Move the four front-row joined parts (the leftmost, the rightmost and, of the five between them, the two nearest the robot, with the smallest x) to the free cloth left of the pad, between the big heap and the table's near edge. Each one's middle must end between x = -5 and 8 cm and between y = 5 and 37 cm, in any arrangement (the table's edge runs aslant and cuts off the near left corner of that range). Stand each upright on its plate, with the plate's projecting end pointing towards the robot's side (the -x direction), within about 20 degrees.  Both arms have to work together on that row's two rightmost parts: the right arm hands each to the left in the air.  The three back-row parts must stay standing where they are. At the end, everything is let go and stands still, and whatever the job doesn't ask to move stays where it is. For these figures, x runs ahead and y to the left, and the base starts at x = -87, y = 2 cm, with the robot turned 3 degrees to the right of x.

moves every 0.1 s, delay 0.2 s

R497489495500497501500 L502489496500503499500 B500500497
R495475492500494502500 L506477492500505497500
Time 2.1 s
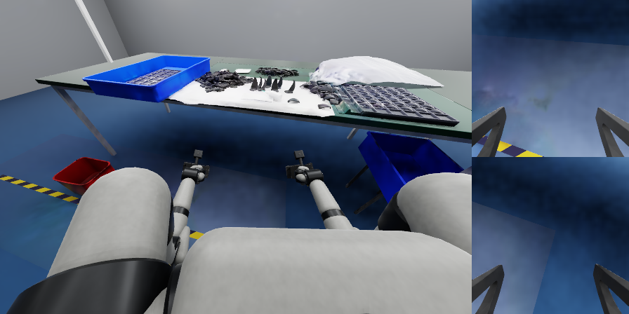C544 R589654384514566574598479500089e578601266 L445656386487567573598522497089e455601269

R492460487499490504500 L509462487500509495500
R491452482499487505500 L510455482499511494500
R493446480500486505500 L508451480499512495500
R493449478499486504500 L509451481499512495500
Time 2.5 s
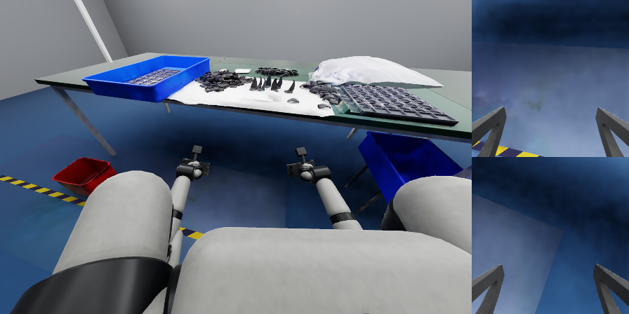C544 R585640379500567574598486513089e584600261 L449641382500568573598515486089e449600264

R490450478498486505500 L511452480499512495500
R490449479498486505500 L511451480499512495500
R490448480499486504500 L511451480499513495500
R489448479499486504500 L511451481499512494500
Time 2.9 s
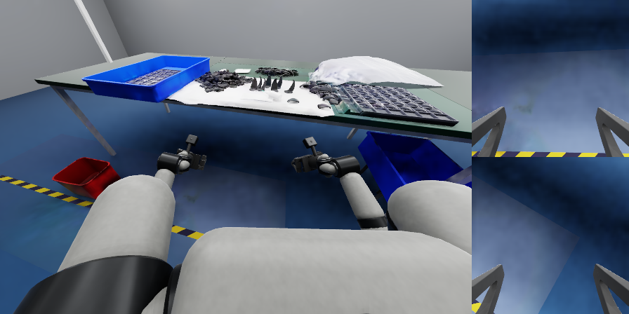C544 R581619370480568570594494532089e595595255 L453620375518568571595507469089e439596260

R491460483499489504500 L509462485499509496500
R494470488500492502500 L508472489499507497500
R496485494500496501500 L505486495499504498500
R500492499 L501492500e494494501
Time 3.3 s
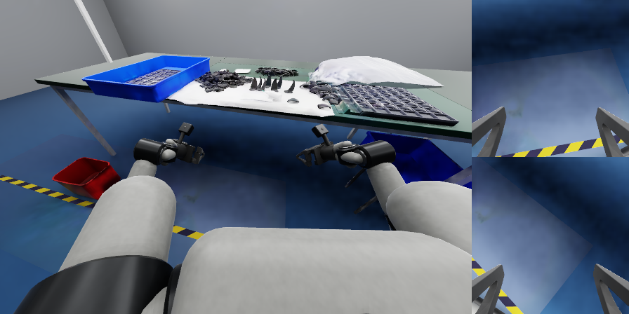C544 R577603364465567565588501547089e602590254 L457605367532568566590499456089e433592258

R499497501e504496501 L501498501e495496500
R499497501e504496501 L499498501
R503497502 L498498502
R502497502 L498498502
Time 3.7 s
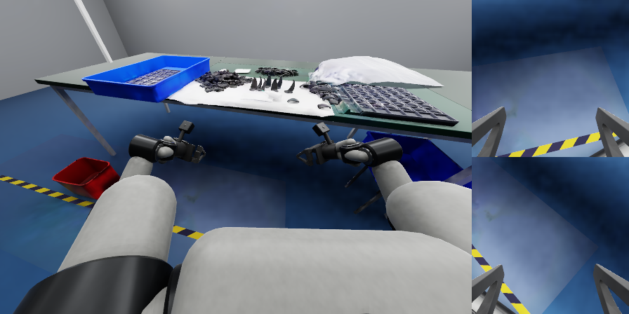C544 R576602362463567564587502549089e603589254 L458603367534568565589498455089e431591259

R501498501 L499498502
R501498501 L499499502
hold
hold
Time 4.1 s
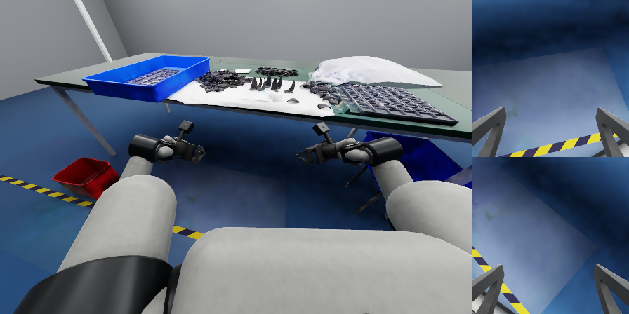C544 R576602363464568564588501548089e603588254 L457602367534567566589499455089e431591259

hold
hold
hold
hold
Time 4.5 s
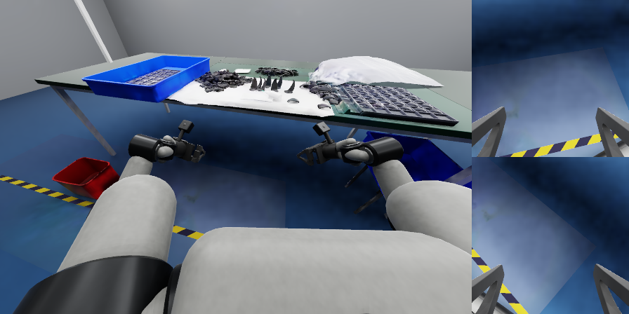C544 R576602363464567565588501548089e604588254 L457602367533567566589499455089e431590259

R500493500e500493500 L500493500e499493499
R500486500e500486500 L500486500e499486499
R501482501e499481500 L499481500e501480498
R500481499e498477499 L499479499e502477497
R498480498e498477499 L502479498e502477498
R499481499e497478498 L501480498e503477497
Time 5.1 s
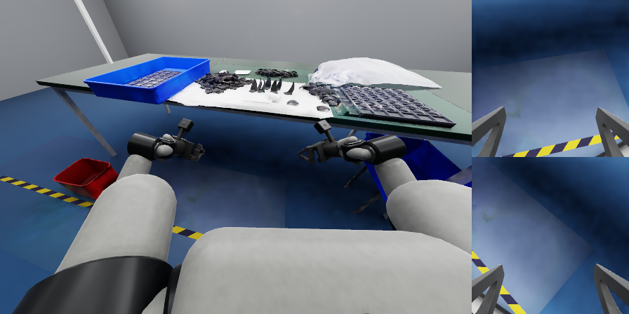C545 R576600362464567565588500548089e603588253 L456602366533567566590500455089e429590258

R500480499e497476498 L500480498e503476497
R496480498e497477498 L502479498e502476497
R495482497e498478499 L503480498e502478498
R497482498e497478498 L502481498e503478497
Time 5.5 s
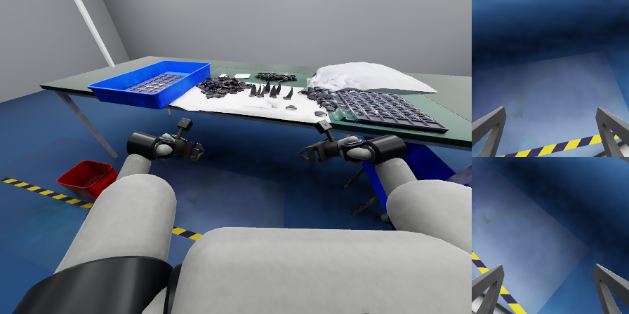C545 R576599361465567566588499548089e603586252 L455600365533567567590500456089e429589257

R499481498e497476498 L501480498e503476497
R498481498e497477498 L503479498e502477498
R495481498e498479499 L503480498e502478498
R497482499e497479499 L502481498e503479497
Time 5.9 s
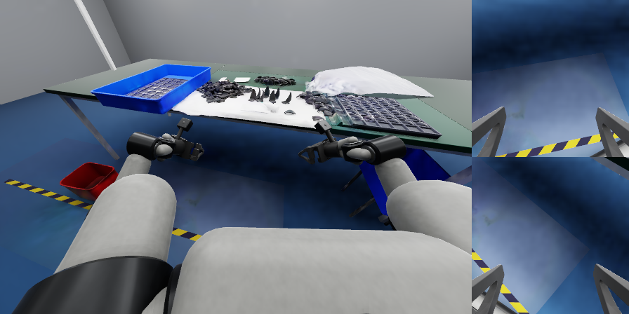C545 R580600363465567566588499548089e607587254 L459600367532567567590500456089e433589258

R498480499e497477498 L501480498e503477497
R495481497e498477499 L503479498e502477498
R497482498e497478498 L502482498e503478497
R499481498e497476497 L500479498e503476497
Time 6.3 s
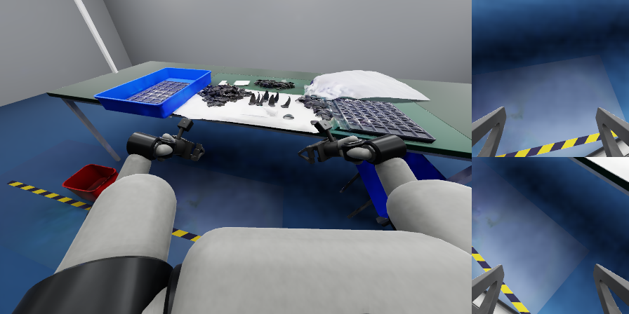C545 R576599361464567565588500548089e603587252 L457600366534567566589499455089e429589257

R498481498e498476498 L502479498e502476497
R496481498e498478499 L504480498e501478498
R498482499e497478499 L502481498e502478497
R499480499e497477498 L500480498e503476497
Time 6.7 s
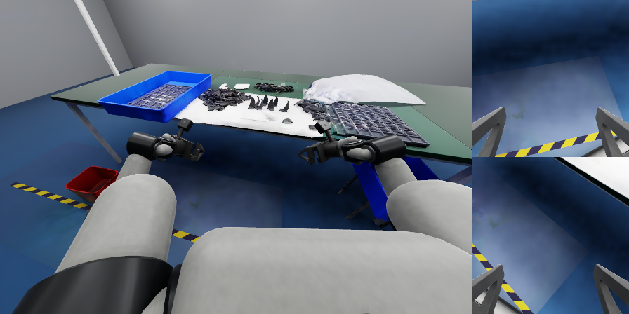C544 R570598361463567565587500549089e599585252 L451599364533567567590499456089e425587255

R496481497e497477498 L502478499e502477498
R494482497e498479499 L504481498e502478498
R497483498e497479498 L502482498e502479497
R500480499e497476498 L500480498e502476497
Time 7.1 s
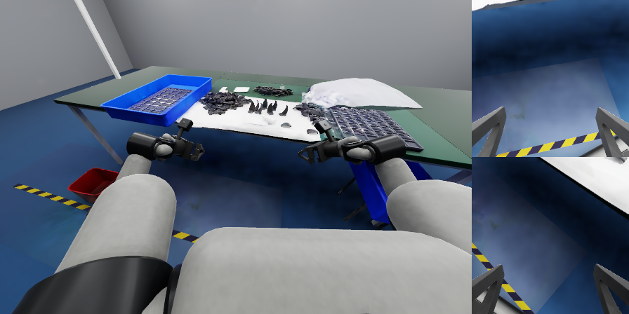C544 R576600362464567565588501548089e605587253 L457601367533567566590499455089e430590258

R497481498e498477499 L502479498e502477498
R498482499e497478498 L501481498e503478497
R500480499e497476498 L501479498e503476497
R497480498e497477498 L503479498e502476498
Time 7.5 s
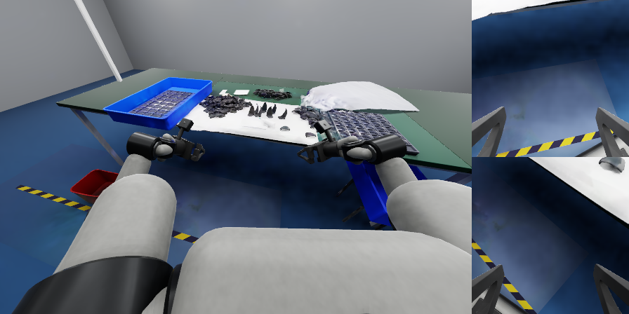C546 R572602361464567565587499549089e601590252 L451603364531567567590501457089e427592255

R498482499e496477498 L501481498e503477497
R500480499e496476497 L500479499e503475497
R497480497e497476498 L502478498e503476497
R494482497498499502500e498478498 L504480498e502478498
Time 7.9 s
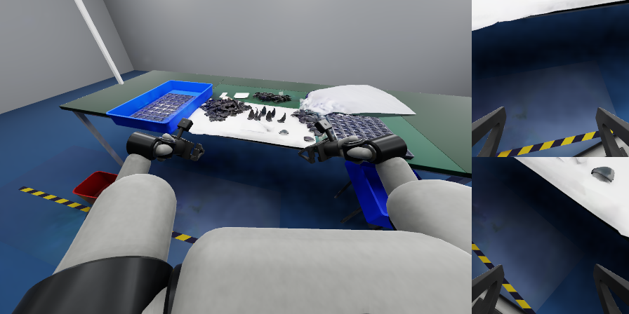C545 R578599363466567566588498548089e605588254 L456600366531567567590501457089e431590257

R497483498e497478498 L503482498e503478497
R500480500e497477498 L501480498e503477497
R497480498e497477498 L503479498e502477498
R498482498e497478498 L502481498e503478497
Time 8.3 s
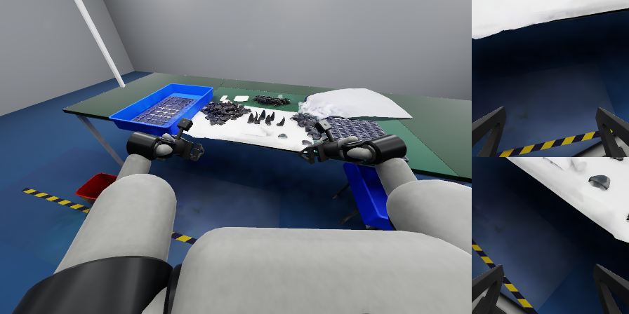C546 R575600359465567565588500548089e603588250 L455601363532567567590500456089e428591254

R498482498e497476497 L500479498e503476496
R497481498e497477498 L502479498e502476497
R498489499e496484497 L502488498e503484496
R499495499e496490497 L500493499e503489496
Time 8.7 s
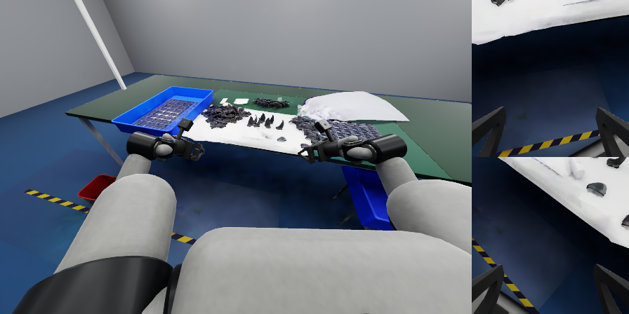C544 R578596366464567565588500548089e606585257 L459598369534567566589499455089e432587261

R498500498e496495497 L501498498e503495496
R498501498e496497497 Le503496496
R498502498e496497497 L501501498e503497496
R497502498
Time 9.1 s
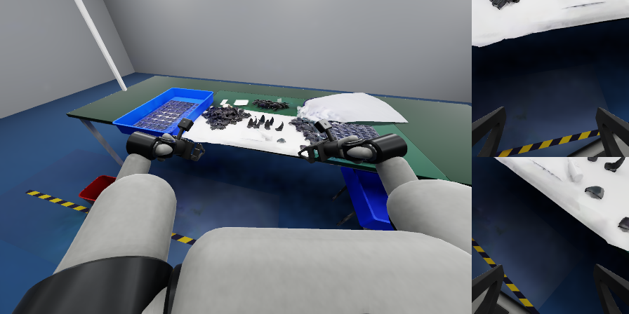C545 R576601360465567566588499547089e603589252 L456603364533567566590499455089e429592256

R497501498
R498501498
R498501499
hold
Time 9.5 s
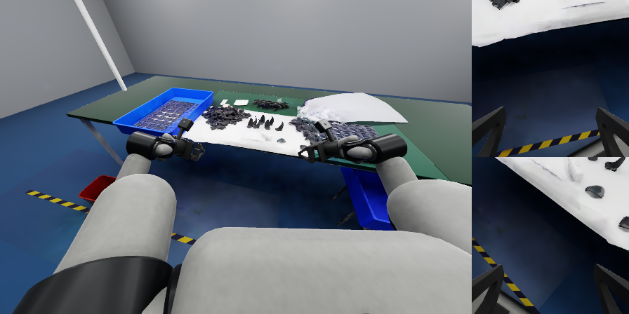C545 R576601360465567565588500548089e603589252 L456603364533567566590499455089e429592256

hold
hold
hold
B505499501
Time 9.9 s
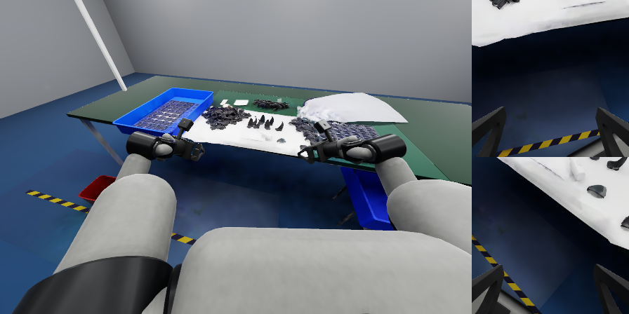C545 R575602360464567565588501548089e603590252 L456603364533567566590500456089e429592257

B510498501
B514497501
B518496500
B518495500
B519494501
B519494501
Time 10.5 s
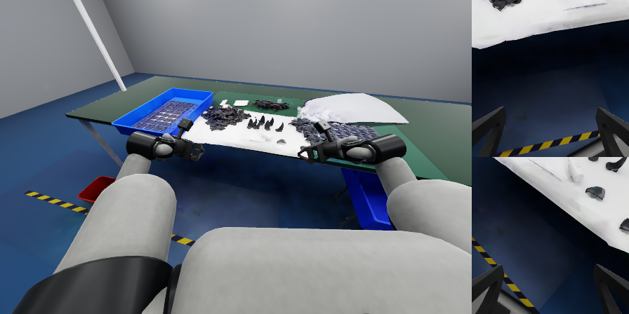C544 R575601363464567565588501548089e603589255 L456602368533567566590500455089e429591260

B519494501
B519494500
B518495500
B518495501
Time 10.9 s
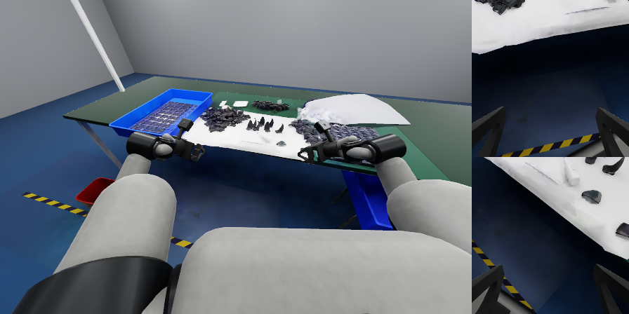C545 R578600362464567565588501548089e607588253 L459601366533567566590500456089e432590257

B518495501
B518495501
B519494501
B519494501
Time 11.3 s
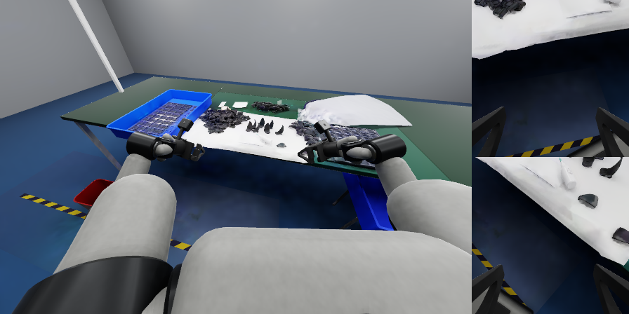C545 R576601366464567564587501549089e605589257 L457602369533567566590499456089e431591260

B519494501
B519494501
B518495501
B518495501
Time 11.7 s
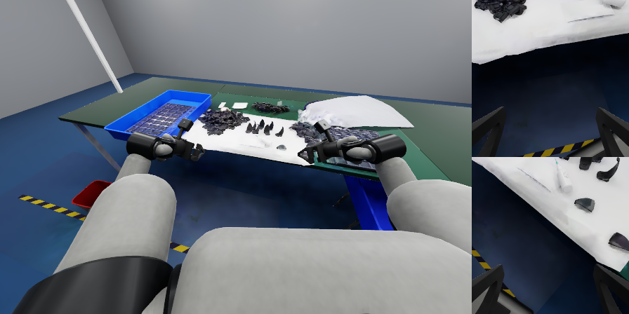C544 R580599361464567565588501548089e608587252 L460600364533567566590499456089e434589256

B518495501
B519495500
B519494501
B519494501
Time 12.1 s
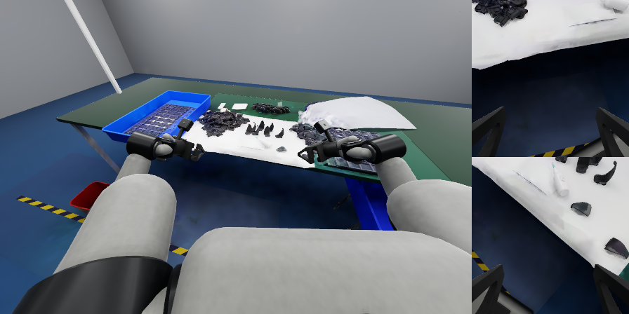C545 R578601357464567565588501548089e607589249 L459602361533567566590499456089e432591253

B519494501
B518494501
B518495501
B518495501
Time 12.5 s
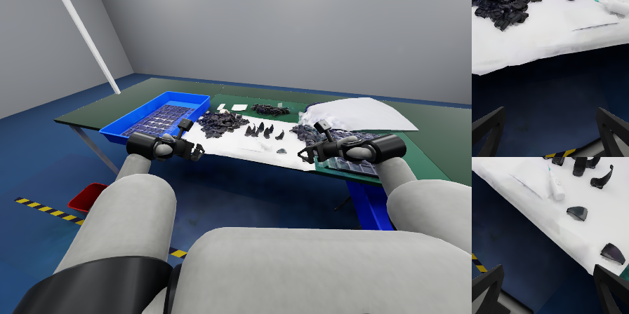C545 R576602361464567565588501548089e604589253 L456603365533567566590499456089e430592257

B518495501
B519495501
B519494500
B519494501
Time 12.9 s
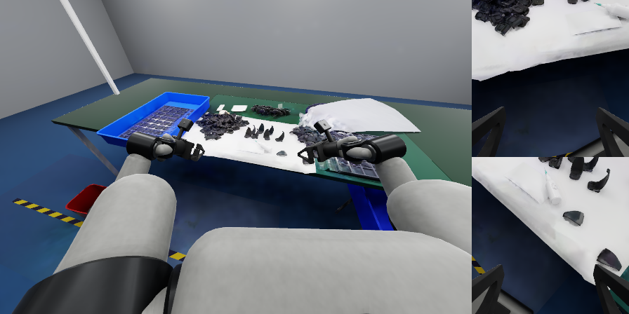C545 R576600361464567564587501549089e605587253 L457601364533567566590499456089e431590256

B519494501
B518494501
B518495500
B518495501
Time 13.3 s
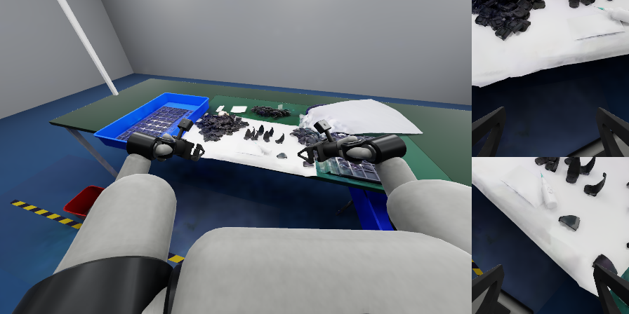C545 R578605364463567564587501550089e609593256 L459606365532567567591499458089e434595256

B519495501
B519495501
B519494501
B519494501
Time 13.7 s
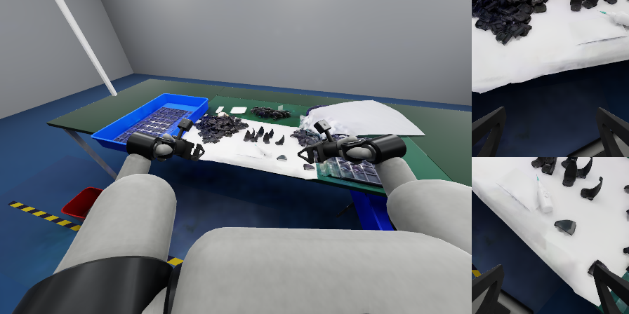C545 R576601361464567565588501548089e605589253 L457602365533567566590499456089e430591257

B518494501
B518494501
B518495501
B519495501
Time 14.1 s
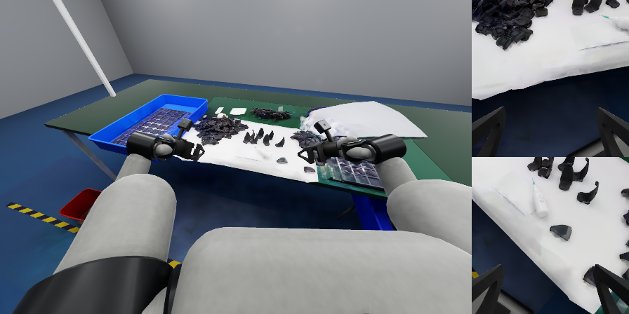C545 R576601362464567565588501548089e604589253 L457602366533567566589499455089e430591258

B519495500
B519495501
B519494501
B518494501
